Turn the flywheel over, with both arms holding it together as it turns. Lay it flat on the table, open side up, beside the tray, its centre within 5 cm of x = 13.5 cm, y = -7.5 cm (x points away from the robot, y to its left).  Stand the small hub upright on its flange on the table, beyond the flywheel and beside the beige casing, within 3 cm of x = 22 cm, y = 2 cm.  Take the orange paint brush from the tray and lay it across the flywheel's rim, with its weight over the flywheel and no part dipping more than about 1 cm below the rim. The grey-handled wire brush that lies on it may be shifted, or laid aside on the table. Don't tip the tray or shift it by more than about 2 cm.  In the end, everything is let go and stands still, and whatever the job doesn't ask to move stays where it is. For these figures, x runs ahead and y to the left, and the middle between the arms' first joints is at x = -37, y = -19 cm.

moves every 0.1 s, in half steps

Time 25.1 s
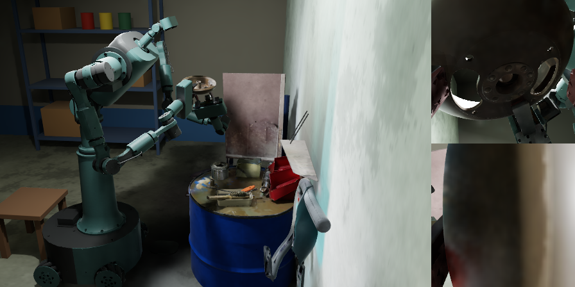C520 R478595688538480590504403476034e402644581 L485603706469418451405525519065e442637762

R500516500497502500490e473508527 L505508521521504495500
R499516499496504502490e470508527 L507510522524504495500
R499518499 L507510522524502495500
R500520500497504500490 L508508521528502493500
R500520500496504502490 L508508521531504493500e512508552
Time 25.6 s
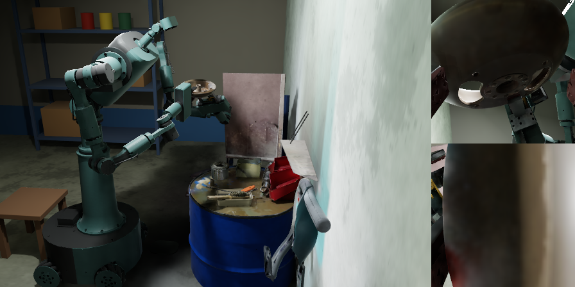C520 R478599688541482590503402479034e397645584 L487605712463434434407524528065e443640772

R500522500496504502490 L509508519532502491500
R500524500496506499490 L509508519534502493500
R500524500496506499490 L509508517536502493500
R500524500496504502490 L508508515535500491500
R500524500496506502490 L509506514535500491500
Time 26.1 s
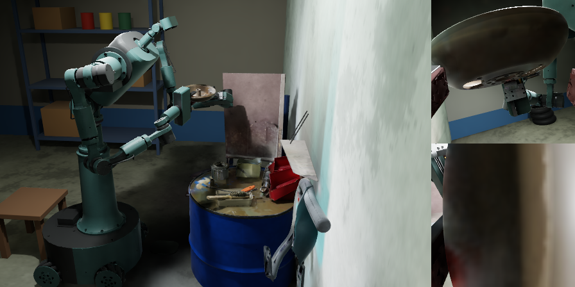C520 R477604688544485588501402482034e393645584 L489607717458462418409519538065e448640785

R500526500496506502490 L509506511536500493500
R499526499496504502490 L508506510535498491500
R499526499496506502490 L507506507535498491500
R500528500494506500490 L507504504536498493500
R499528501494506500490e492498488 L507504504536496493500
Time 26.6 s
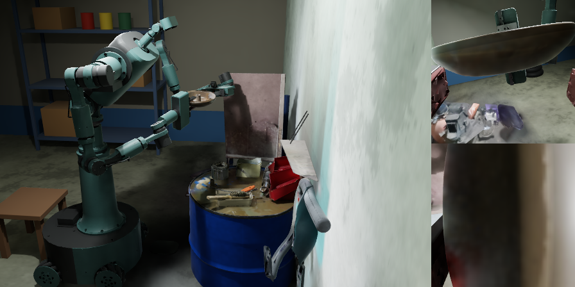C520 R477610688549488586500401486034e388645584 L491608718457495410410511542065e454636795

R499528501496506502490e498496482 L504506501534496493500
R497528500494506500490 L504504498532496491500
R500526500494506500490 L504504496531496493500
R499528501494506500490 L503504494531494493500
R499528501494506500490e505496480 L500506492529494494500
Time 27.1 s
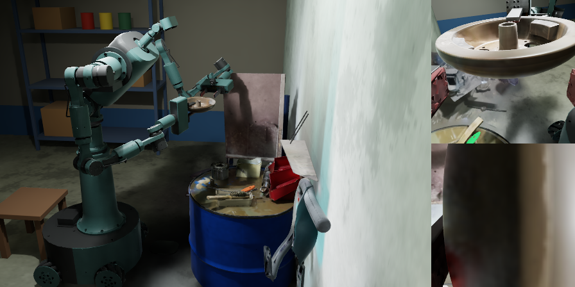C520 R476617689554491584500401490034e386644581 L492610717462525411409503540065e461631801

R499526501494506503490e512496475 L498506490527494494500e521486495
R497526500494506500490 L497508489528494493500e519490488
R500526500494506497490 L494508486525492493500
R500528500494506500490 L492508485524492495500
R499526501494506500490 L491510483524492495500
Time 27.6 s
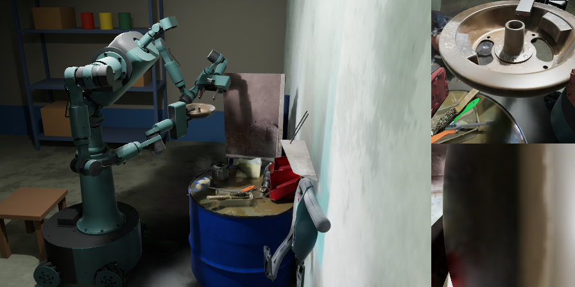C520 R476624689558495581499400495034e386643577 L490612714470549418406498534065e466628799

R500524503496506502490 L491512483521492492500
R501522501496504502490 L489512485519494493500e508498470
R500514500 L492506490511496497500e501504466
R500512500497504500490 L494504489508496497500
R501514501 L492510488511494497500
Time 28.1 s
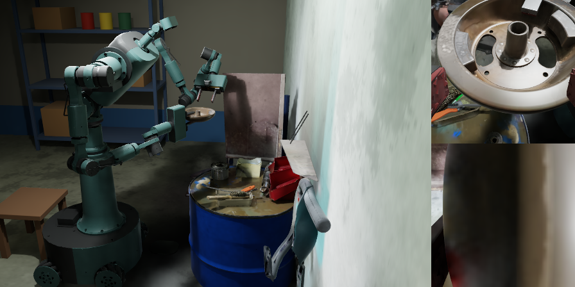C520 R475628689561497579499400497034e383644579 L488615710477561424404498528065e468627794

R501514501497502503490 L492510490508496497500
R500512500496502502490 L492508490507496498500e496506469
R499512501e492500506 L492508490508496497500e494508462
R501510501499504501490e497500503 L491506492507498498500
R501510501 L494504495506498500500
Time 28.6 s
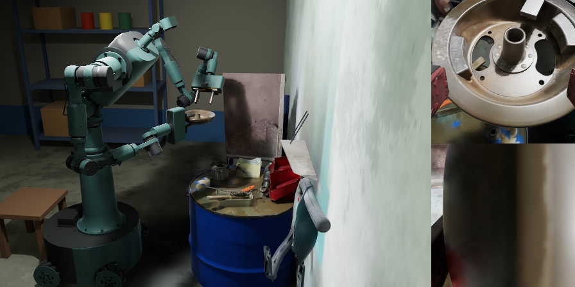C520 R475631689562499578501400498034e381644580 L486617708481567428403498525065e467628788

R503508500 L495504493506496497500
R501508499497502500490 L495506493506496497500e488508465
R500508500e481502518 L496506496e485510460
R501508501 L493502493501500499500
R503508500 L496504496504498498500
